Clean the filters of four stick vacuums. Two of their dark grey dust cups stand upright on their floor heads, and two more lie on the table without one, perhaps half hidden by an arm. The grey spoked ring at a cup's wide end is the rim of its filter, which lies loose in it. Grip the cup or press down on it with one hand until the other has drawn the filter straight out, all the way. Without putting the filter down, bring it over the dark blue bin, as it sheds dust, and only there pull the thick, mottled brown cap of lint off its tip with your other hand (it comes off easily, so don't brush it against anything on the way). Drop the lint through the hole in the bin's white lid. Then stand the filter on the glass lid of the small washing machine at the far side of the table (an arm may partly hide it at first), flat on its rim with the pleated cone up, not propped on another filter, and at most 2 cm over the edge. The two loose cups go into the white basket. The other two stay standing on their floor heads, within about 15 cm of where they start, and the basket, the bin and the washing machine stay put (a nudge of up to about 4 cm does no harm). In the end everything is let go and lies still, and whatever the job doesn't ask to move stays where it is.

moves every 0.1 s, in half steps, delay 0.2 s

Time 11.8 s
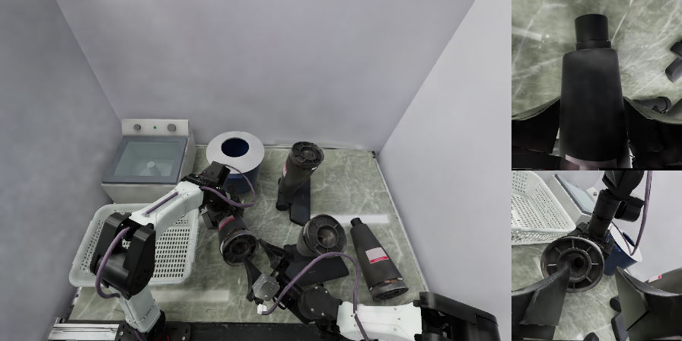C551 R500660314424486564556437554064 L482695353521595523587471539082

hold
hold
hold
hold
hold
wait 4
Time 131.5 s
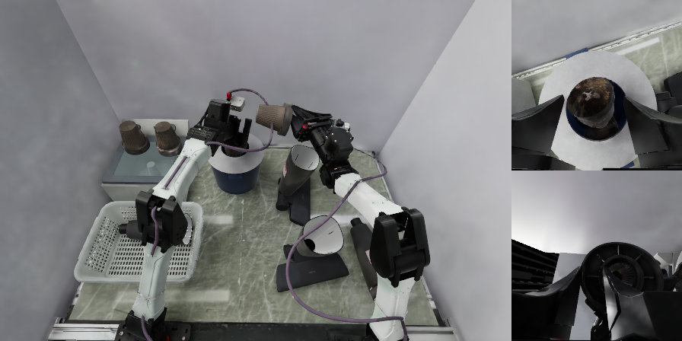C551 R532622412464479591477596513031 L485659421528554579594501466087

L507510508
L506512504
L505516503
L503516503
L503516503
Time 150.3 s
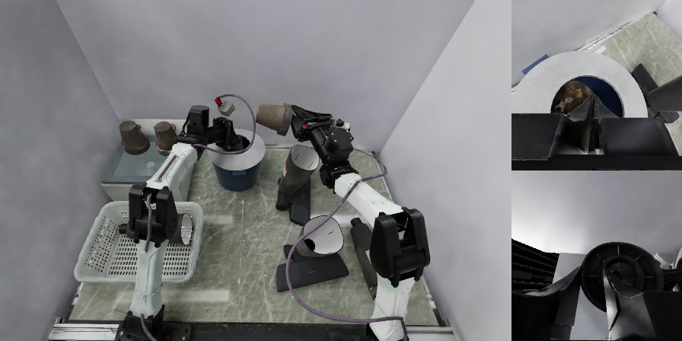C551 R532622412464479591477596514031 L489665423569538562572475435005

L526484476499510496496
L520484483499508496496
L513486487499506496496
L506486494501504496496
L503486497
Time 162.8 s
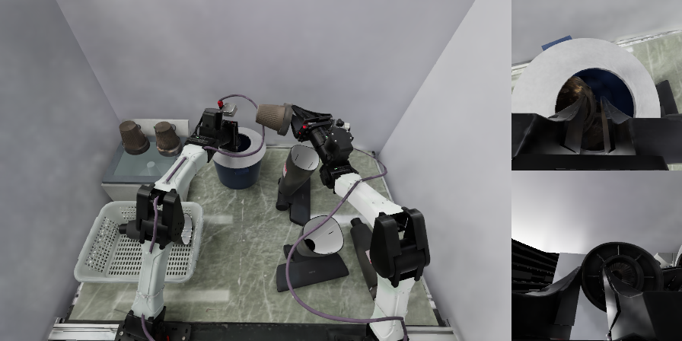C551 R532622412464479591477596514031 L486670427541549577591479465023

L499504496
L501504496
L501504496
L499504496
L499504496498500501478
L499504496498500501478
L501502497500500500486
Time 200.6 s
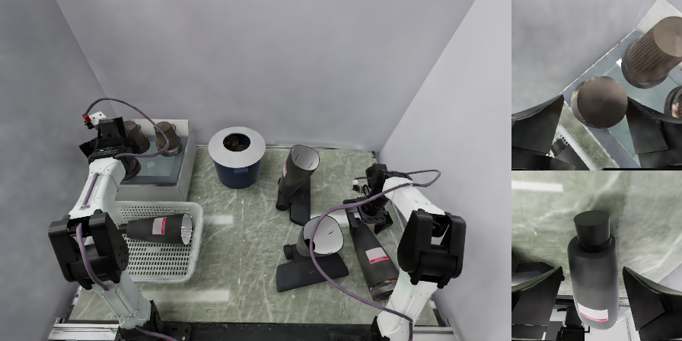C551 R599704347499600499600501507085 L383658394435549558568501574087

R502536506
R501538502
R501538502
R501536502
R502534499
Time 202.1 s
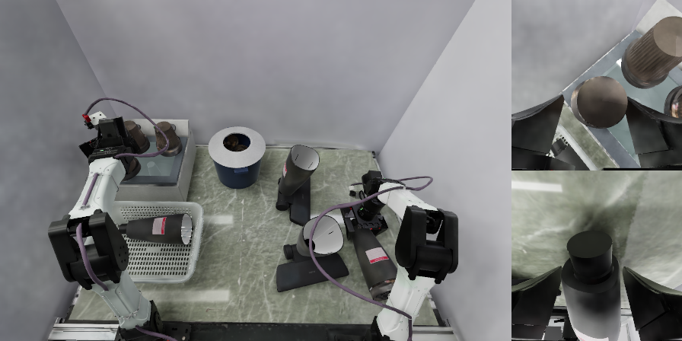C551 R599713347499600498600501508085 L383658394435549558568501574087

R501494508
R501494508
R501494508
R501496508
R500496506
R499498504
hold
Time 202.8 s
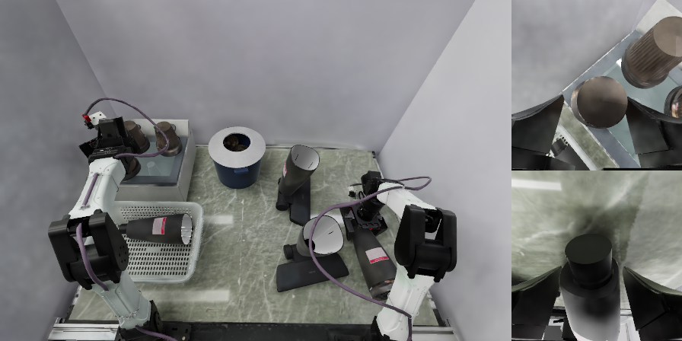C551 R599714347499600498600501508085 L383658394435549558568501574087

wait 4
R502490493504500501500
R506482487508500499500
R507480472506500500500
R507478458
R504480463
R506486462
R507492464
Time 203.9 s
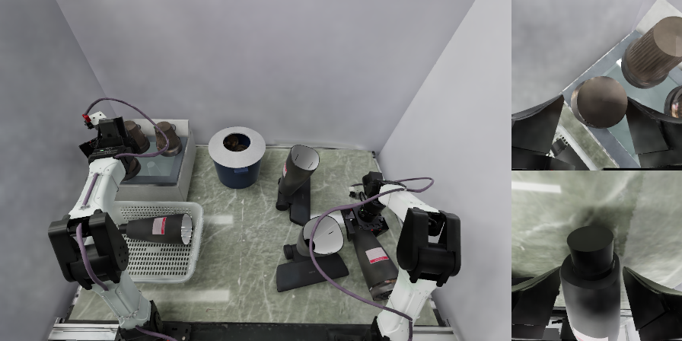C551 R599712345500600500600500510085 L383658394435549558568501574087

R507494459
R507492466
R507490470
R507492472
R503500472500502500500
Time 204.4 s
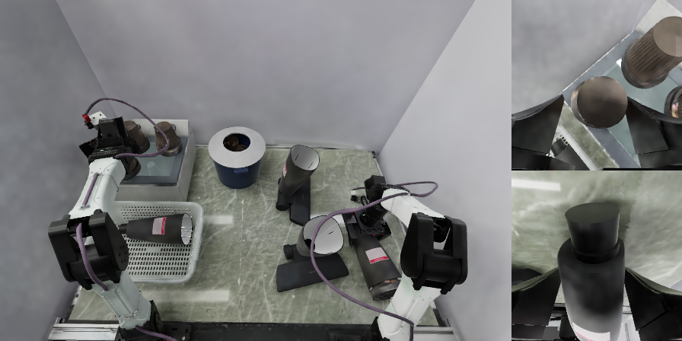C551 R599711341499600500599501510085 L383658394435549558568501574087

R502504474496500501500
R501504478
R501502478
R499502479
R499502479496502501460
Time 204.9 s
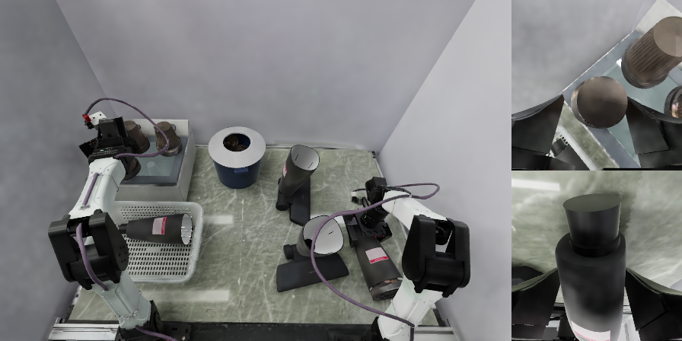C551 R599711339500600500599500510085 L383658394435549558568501574087

R501502478496502501460
R501502478496502501460
R500502481497502503460
R499504484497502503460
R500502487
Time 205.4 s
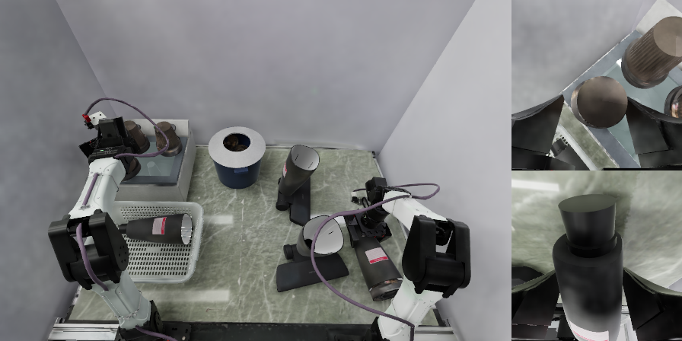C551 R600711339500600501599500511080 L383658394435549558568501574087

R501502489
R499502492
R500502494
R498502494
R498502494
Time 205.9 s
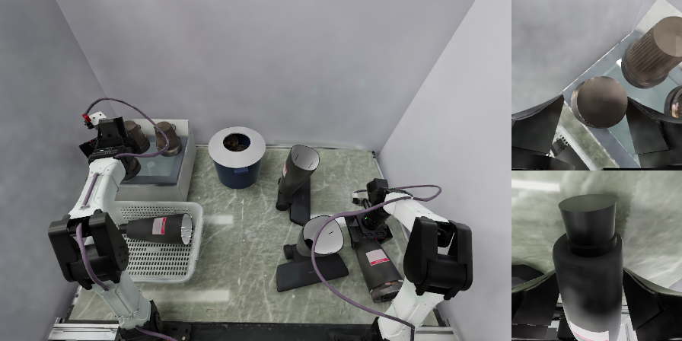C551 R600711338500600501600500510080 L383658394435549558568501574087

R498502494
R498502494
R498502494
R498502494
R498502494
R498502494
R499502496
R499492496 L504490494
R499484496 L511478488
R499460498 L526450476
R501438504499498498490 L537422464
R506418511498486488490 L550406454500506500500
R508398523497476480490 L556398447500512500500
R510388530495458468490 L572422433492526494500
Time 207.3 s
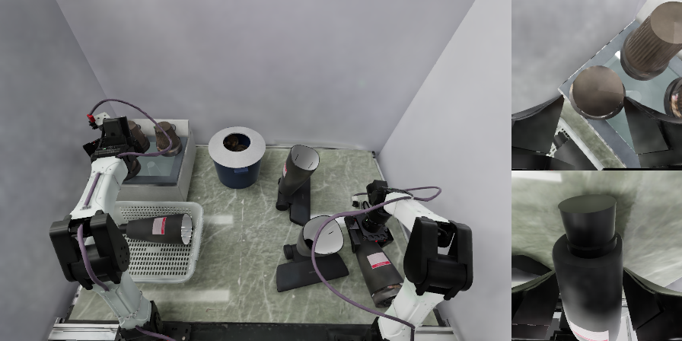C551 R599709334498600493599503510080 L387657392437552557569504572087

R511384526488444458490 L587452426482540491500
R510382524483432451490 L603484423473554488500
R517384524480428448490 L613504422468564487500
R521384531482426447490 L618522418464570487500
R524382534484426446490 L620530417461572486500
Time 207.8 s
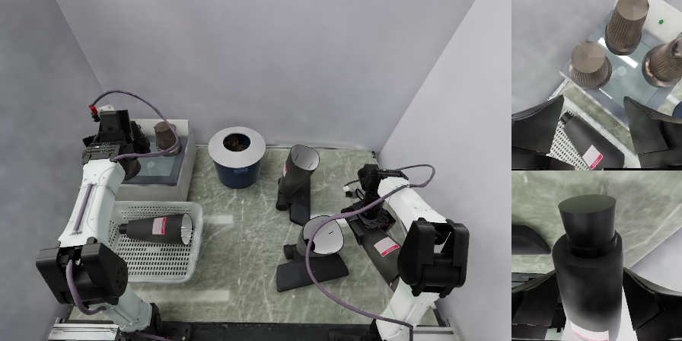C551 R598693338515598490593489535080 L401644382449556565580504559087

R519374544488426447490 L615532417463572485500
R515366550493426448490 L615530417468572486500
R507360557500426449490 L600528422472564486500
R501356559503426453490 L586522431477556487500
R490352558508428455490 L563514449484542489500
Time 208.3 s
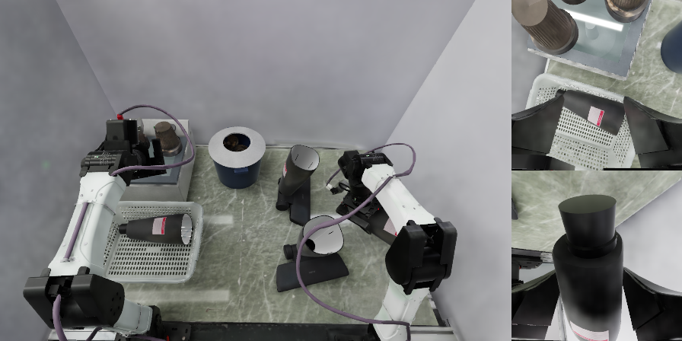C551 R598675344540591495566475571080 L421648369479571567597505525087

R480346560513428458490 L546512461487532492500
R462344557518430460490 L531508473492522494500
R450342551523430463490 L521504480494516496500
R431346545527430468490 L516502484497512497500
R420350538531432473490 L512498485497510497500
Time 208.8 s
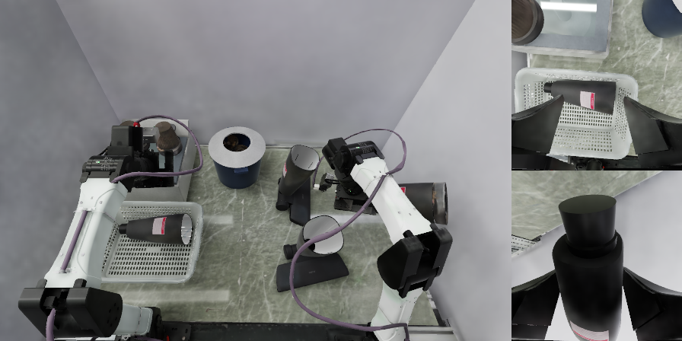C551 R591658353552584514526468591080 L430650363495577563600502506087

R404358528533434478490 L512498485499510496500
R395364521534436482490 L510498486499510496500
R384380512532440487490 L509498489499508498500
R375394506530444490490 L506498492
R370416496527448493490 L503500497
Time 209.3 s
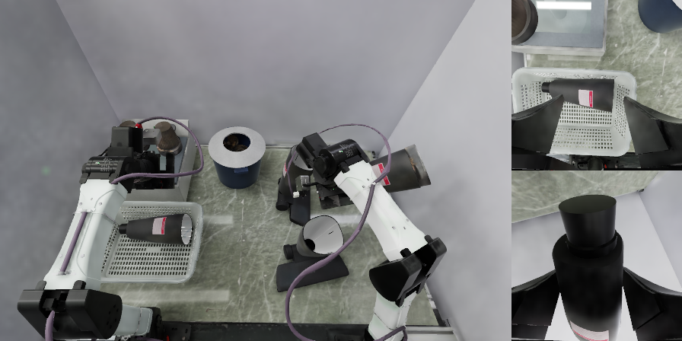C551 R571645357546580538484465592080 L431650361498578563600501502087

R366440490523452494490
R365468482517456494490
R363486481512458498490
R363506475508462499490
R361522471503464503490
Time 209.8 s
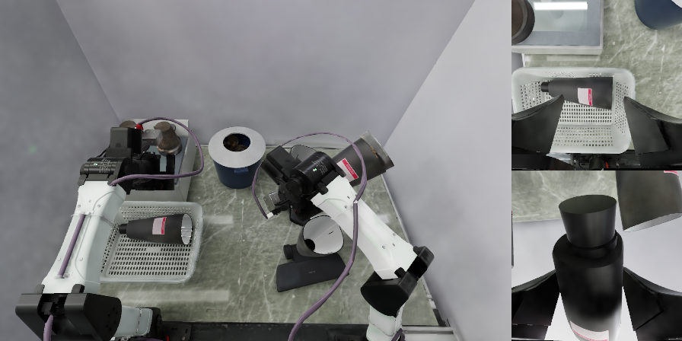C551 R545641352532579552452466581080 L432650360500578562600500500087

R365536463499468504490
R368548458496468506490
R377564455490472508490
R382576451486474509490
R391590452482478510490
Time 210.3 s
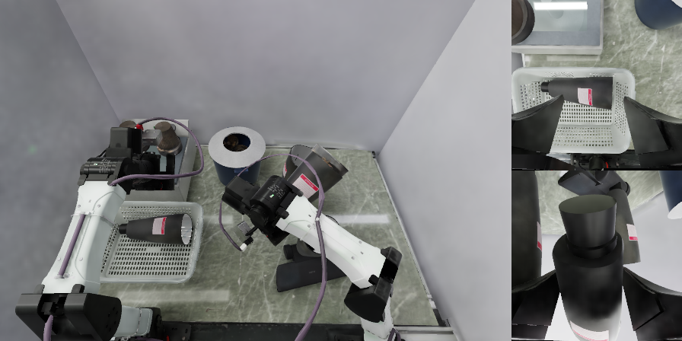C551 R521653340523585548432478570080 L432650360500578562600500500087

R394598454479480513490
R401606457474482517490
R404608461468482519490
R407610464465484522490
R408614466462484525490
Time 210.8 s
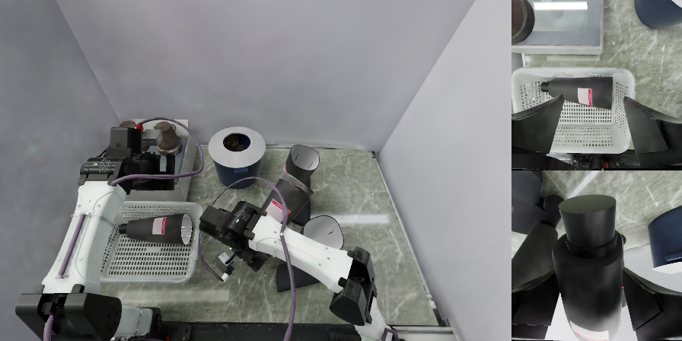C551 R508673330519593532425492566080 L432650360500578562600500500087

R413614468463484527490
R419612473465486529490
R430592486475488527490
R437576496486490526490
R448558509497494522490
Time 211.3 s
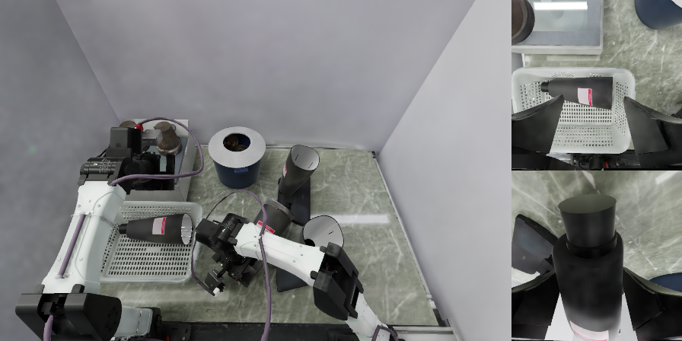C551 R499697321512599505421506561080 L432650360500578562600500500087

R455544517505496520490
R461534522510498518490
R463528521511498515490
R465518522511498513490
R465508522511498513490
